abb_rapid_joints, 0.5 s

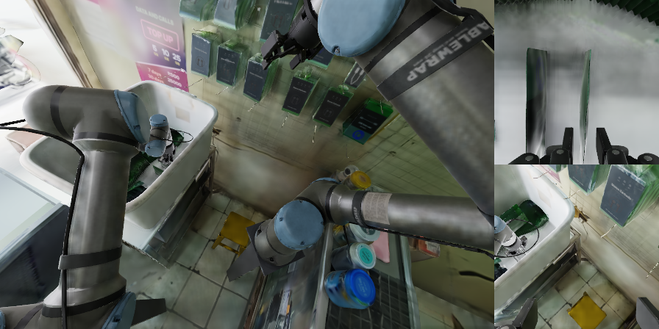R joints -72 -54 -110 -79 84 15, 370 -353 435, 48 3 -88, 2 -100 -2, 88. L joints -105 -157 -80 -35 89 297, 639 -13 -257, 0 0 -100, 73 -68 0, 24. Camera -59 -40 663, 49 -36 -80, -37 -91 19
T_ROB_R: MoveAbsJ [-71.7,-53.9,-110.1,-79.4,84.1,15.4], vmax, fine, tool0;
T_ROB_R: g_MoveTo 87.6;
T_ROB_L: MoveAbsJ [-105.5,-157.0,-79.7,-34.9,89.1,297.3], vmax, fine, tool0;
T_ROB_L: g_MoveTo 23.5;

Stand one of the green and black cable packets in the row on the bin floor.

T_ROB_L: MoveAbsJ [-105.1,-153.6,-80.4,-37.8,88.9,288.9], vmax, fine, tool0;
